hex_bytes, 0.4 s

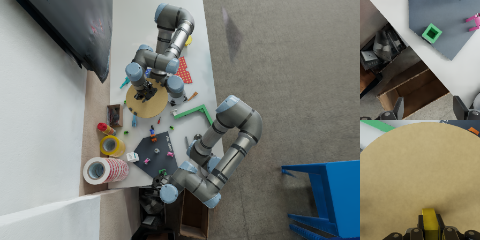R -212 1111 461, 1 100 1, -66 2 -75, 19. L -48 1158 -83, 0 100 1, 58 -1 82, 66. Camera 1429, 0 96 26, 100 0 0

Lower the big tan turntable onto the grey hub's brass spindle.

8B58B783180F7F2729FEC8008008008008008003E2
